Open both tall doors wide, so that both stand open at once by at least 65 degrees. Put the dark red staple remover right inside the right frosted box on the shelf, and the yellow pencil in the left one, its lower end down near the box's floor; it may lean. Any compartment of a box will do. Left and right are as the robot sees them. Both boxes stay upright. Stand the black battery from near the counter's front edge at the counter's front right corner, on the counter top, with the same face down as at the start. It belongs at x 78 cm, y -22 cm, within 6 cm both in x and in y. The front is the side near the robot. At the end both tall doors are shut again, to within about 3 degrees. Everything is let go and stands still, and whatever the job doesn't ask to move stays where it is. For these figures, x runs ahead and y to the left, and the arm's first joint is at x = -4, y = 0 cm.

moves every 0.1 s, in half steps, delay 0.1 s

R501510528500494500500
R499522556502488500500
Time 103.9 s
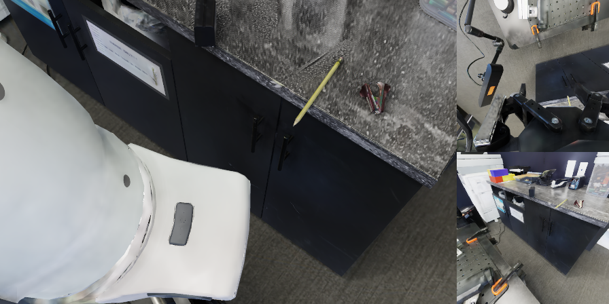C562 R491610279519598510442503582084e384531199

R500532585502482500500
R499530574502486500500
R500534579502484502500
R502530585504484502500
R502530597504482502500
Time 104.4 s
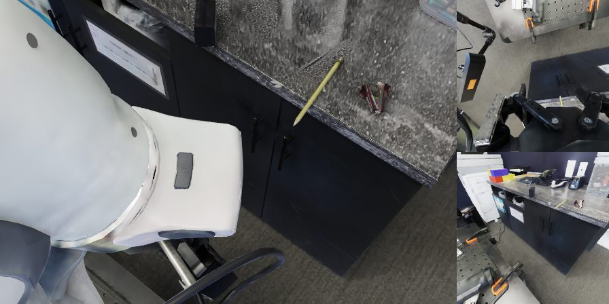C562 R491616290520597512435503576084e391527202

R502520579504486502500
R504520583502484502500
R505522587502482502500
R506526599504480500500
R504520581504484502500
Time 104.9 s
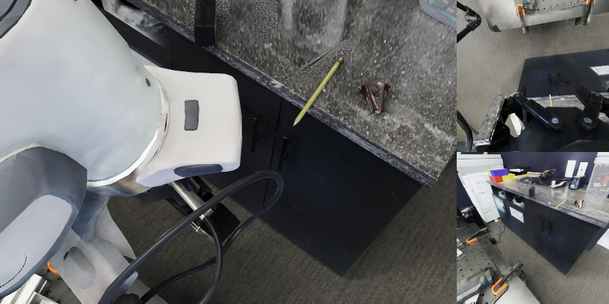C562 R490620304519597516428503569084e400523209

R504524583504484502500
R505526589504482502500
R504528599504480500500
R504522581502484502500
R504524585502484502500
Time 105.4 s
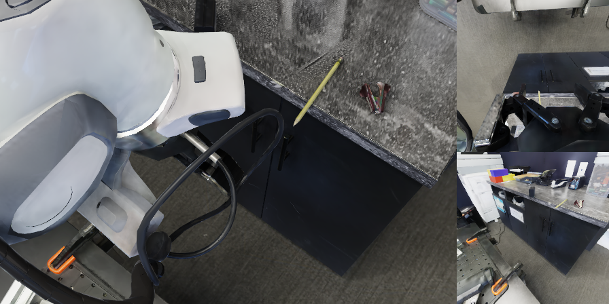C562 R490626317517597519421502562084e409520218

R505526591504482502500
R506528601504480500500
R504522583504484500500
R504526585504484502500
R503526591504482502500
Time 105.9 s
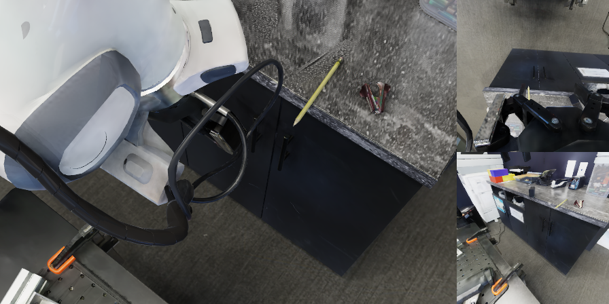C562 R490631330515597521416501554084e417520229

R504528601504480500500
R504522583504484500500
R503526587504484500500
R505528591504482500500
R504530601504480500500
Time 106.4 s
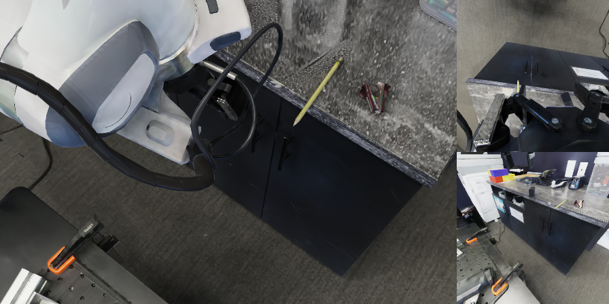C562 R490636344513596524411501545084e424521239

R502524583504484500500
R503526587504484502500
R503528593504482500500
R504530603506480501500
R504522585506484501500
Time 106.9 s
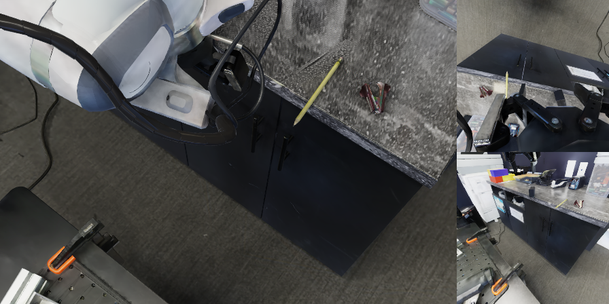C562 R490641357511596526406501535084e430525250

R503526587506484501500
R503528591504484500500
R502530603506482501500
R502522585504486500500
R503526589506484501500
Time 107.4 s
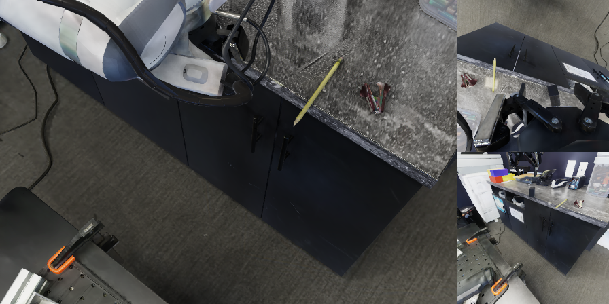C562 R490646371508596528403501526084e435530260

R503528593506482501500
R504530603506480501500
R502522585506484503500
R503526589506484503500
R503528591504484502500
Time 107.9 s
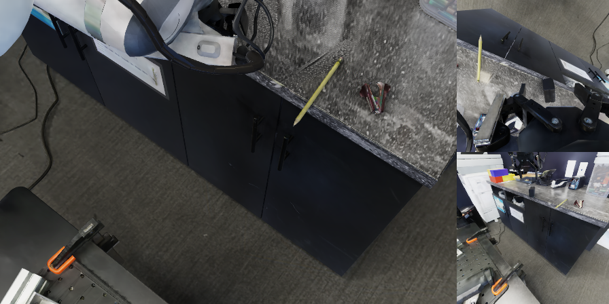C562 R490651384506595531401501516084e440537270

R502528597504482502500
R502522581504484502500
R501522575502486502500
R502518565502488502500
R501514559500488502500
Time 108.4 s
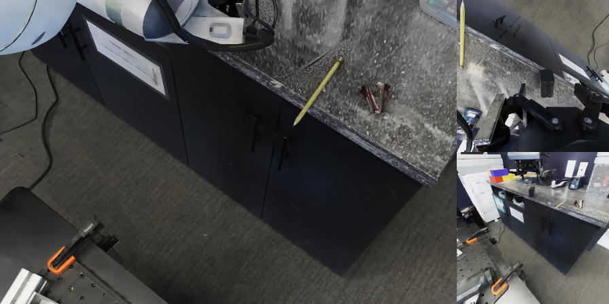C562 R490656397503594533400501508084e444545278

R500510552500488502500
R498508546500490502500
R499506540500492500500
R498506534500492500500
R498506530500492500500
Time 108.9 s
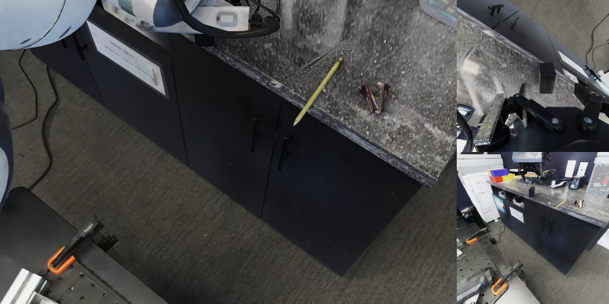C562 R490658403502594534400500504084e446550282

R499506528500492500500
R499506528500492500500
R499504524498494502500
R498502518
R500498514
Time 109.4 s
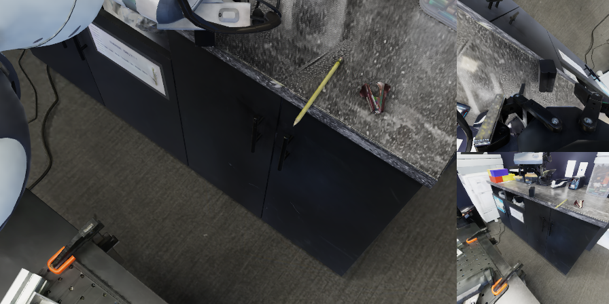C562 R490659406501594534400500502084e447552284

R499498512
R499498510
R497498510
R499498510
R499500506
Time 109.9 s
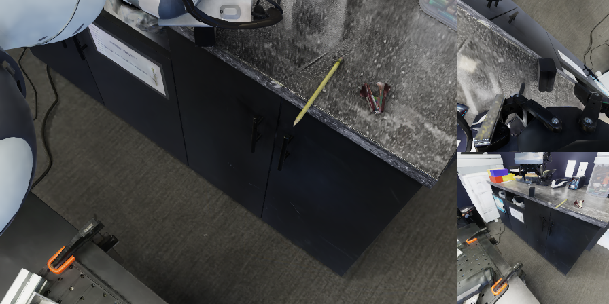C562 R490659407500594534400500501084e447553284

hold
hold
hold
hold
hold
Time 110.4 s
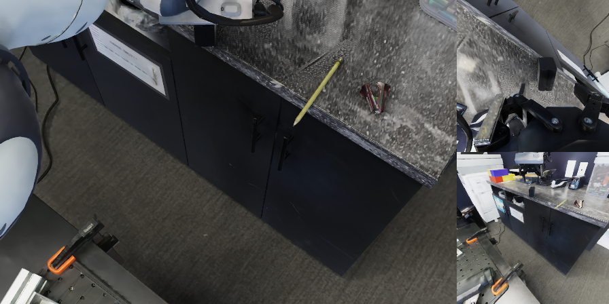C562 R490660408500594534400500500084e448555285

hold
R499524512
R497546522500498500500
R496560530
R499552528
R500546530
R502538531
R503530529504500497500
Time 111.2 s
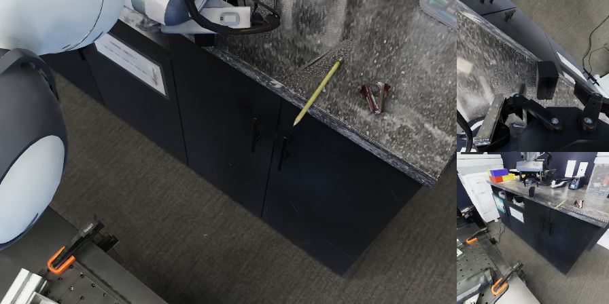C562 R489669411498595532400499499084e449560289

R503526527504500497500
R503522523504500497500
R504520521504500497500
R506518521504502497500
R504518521504502497500
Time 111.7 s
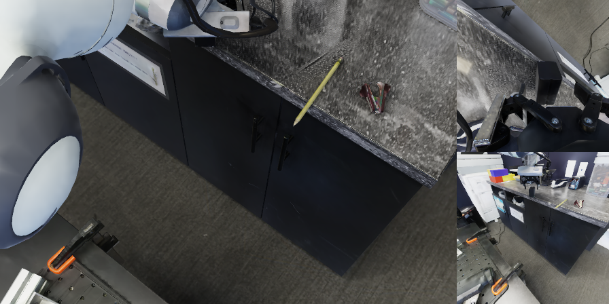C562 R488673413498595532400499498084e450565291

R504518519504502497500
R504514517504502497500
R506508513
R507504511
R507500511
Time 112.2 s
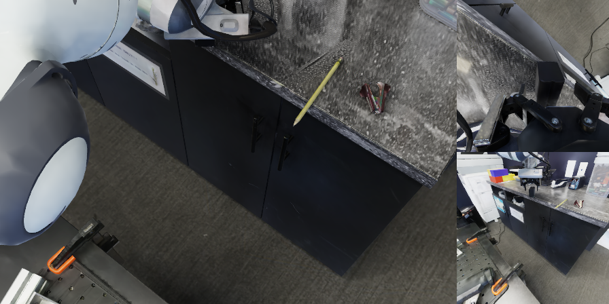C562 R488676415498595532400499498084e450567292

R505500509
R505500509
R503502506
R504502502
hold
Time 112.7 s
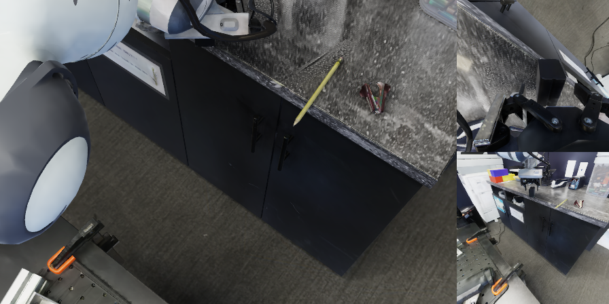C562 R488676416499594534400500498084e450567293

hold
hold
hold
hold
hold
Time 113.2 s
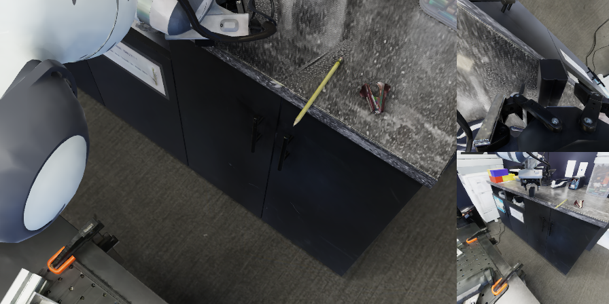C562 R489676416500594534400501498084e449568293

R498498500500500500460
R498500500500500500460
R500500500500500500460
R500500500500500500460
R500500498500500500460
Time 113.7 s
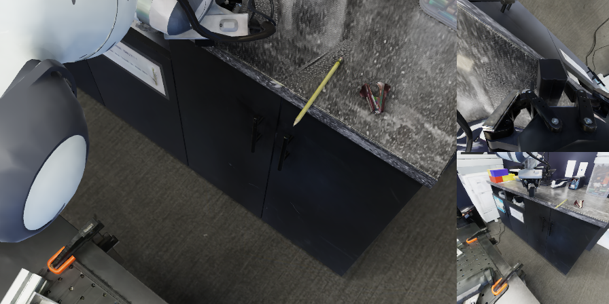C562 R489676416500594534400500499043e449568293

R500500498500500500460
R500500498500500500461
R500500498500500500461
R500500498500500500461
hold
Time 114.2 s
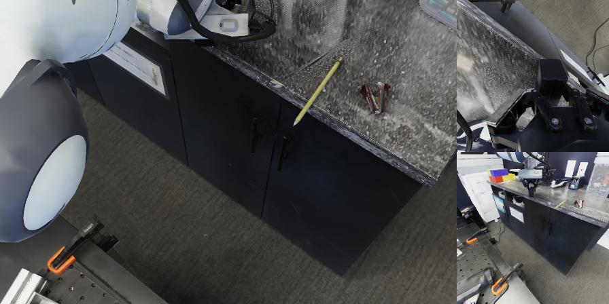C562 R489676416500594534400501499040e449566292

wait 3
R502452496
R507406495
R530384482500506500490
R551374466498512502490
R569404448498516504490
R578440437496520503490
R577472433496520503490
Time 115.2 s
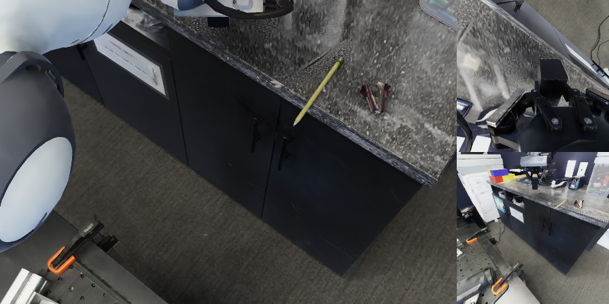C562 R500660413504593536400502506040e450561289

R551488446495516505490
R546490449497516506490
R548486453499516506490
R558482451500518504490
R548480457502516504490
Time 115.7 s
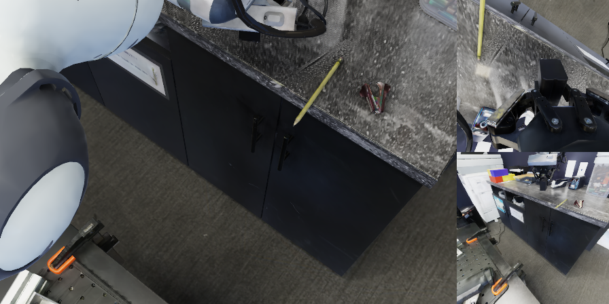C562 R514661405508594533402503518040e454560286

R552478456502516504490
R556478456503518506490
R562478453503520506490
R549478462503516504490
R553478464503518504490
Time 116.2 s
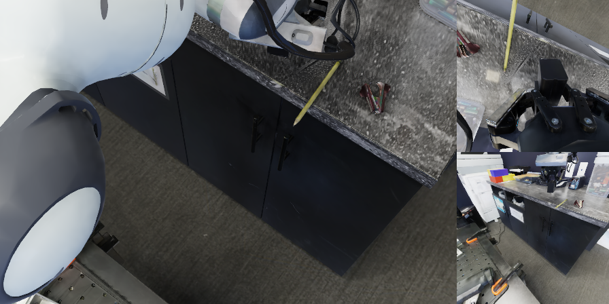C562 R528661396512594531404503529040e457560284

R557478465503518504490
R565478464503520504490
R554476472505516505490
R560478473505518505490
R564480474505518505490
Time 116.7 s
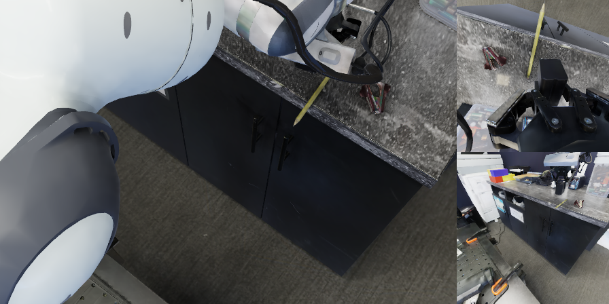C562 R540661388516594529408503539040e460560281

R572482471505520505490
R559486479505516505490
R563490479503518506490
R569494480503518506490
R577494477503520506490
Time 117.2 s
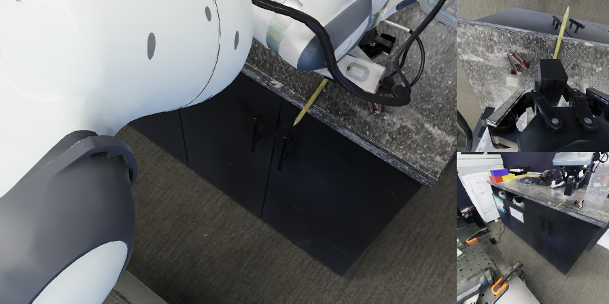C562 R553660380520594528414503550040e463561279

R564494486505516507490
R566494484505516505490
R571494480505518507490
R577494477503520506490
R564492484503516506490
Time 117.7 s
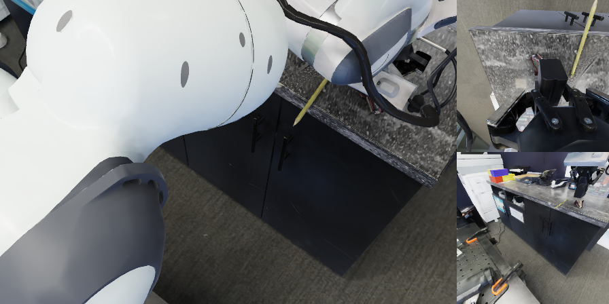C562 R566660373523594525420503560040e467566279

R568492484503516504490
R573494483505518505490
R579494477505520505490
R566494484505516505490
R569504482505514505490
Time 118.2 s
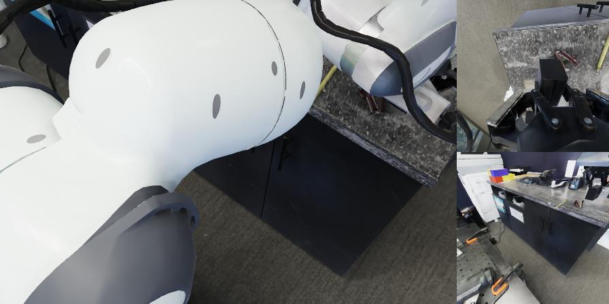C562 R580660366526594522428504569040e472573278

R571514482505516505490
R570518484505516505490
R558532491505512505490
R542540501506508503490
R527544509506504503490
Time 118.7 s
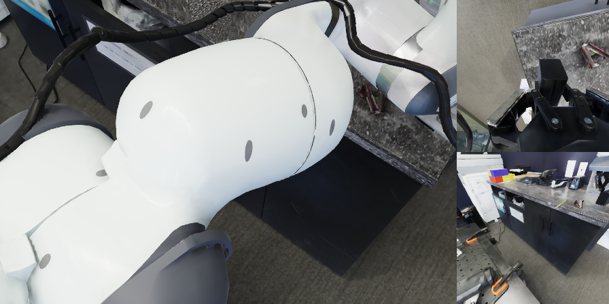C562 R591666360528594520434503575040e477583277

R517538512505504505490
R513526512505502505490
R511510511506502503490
R509502509506500503490
R505500509506500503490
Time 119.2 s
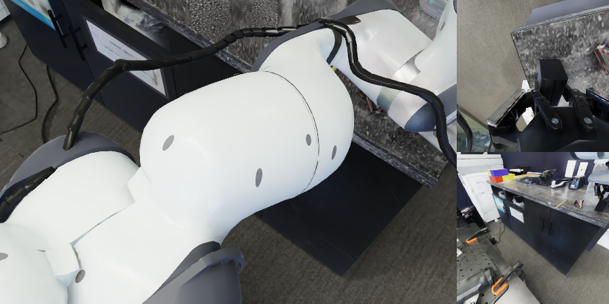C562 R593673360528594519436503576040e479592277

R503502506505500505490
R503506506505500505490
R503510506505500505490
R503508508506500503490
R503504508506500503490
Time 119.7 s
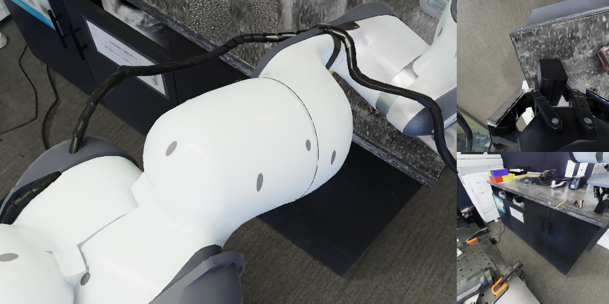C562 R593675360528594519436503576040e479594277

R501502508505500505490
R501502508505500505490
R501502508505500505490
R501502506505500505490
R500502504
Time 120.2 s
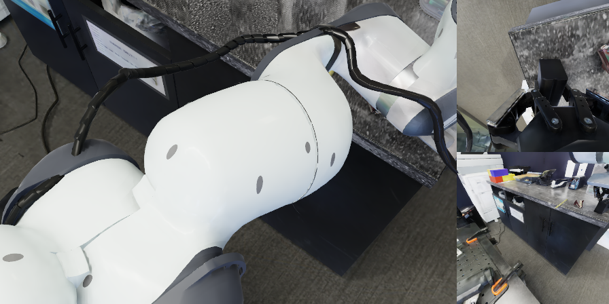C562 R593675361528594521436502577040e479595277

hold
hold
hold
hold
hold
